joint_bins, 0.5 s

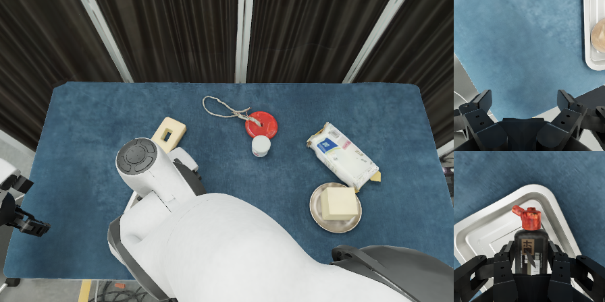R joints 50 23 -4 -128 3 150 44, 379 142 59, -1 -1 -100, -71 -71 1, 41. L joints 17 -17 17 -162 8 145 8, 307 444 150, 0 0 -100, -44 -90 0, 85. Camera 208 -16 859, 37 3 -93, 4 -100 -1

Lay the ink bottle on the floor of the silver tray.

128 133 128 129 129 132 127 172 128 128 128 128 128 128 128 254
